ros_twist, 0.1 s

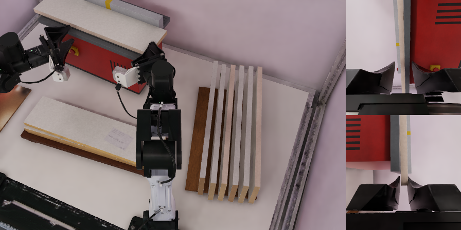R 466 -113 238, 72 69 0, 0 0 100, 15. L 438 150 236, 74 -67 -1, -1 1 -100, 47. Camera -309 -439 1073, 55 18 -82, 31 -95 0

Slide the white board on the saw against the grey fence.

right_twist: {linear: {x: 0.000, y: 0.000, z: 0.000}, angular: {x: 0.00, y: 0.00, z: 0.00}}
right_gripper: {position: 0.000}
left_twist: {linear: {x: 0.000, y: 0.000, z: 0.000}, angular: {x: 0.00, y: 0.00, z: 0.00}}
left_gripper: {position: 0.048}
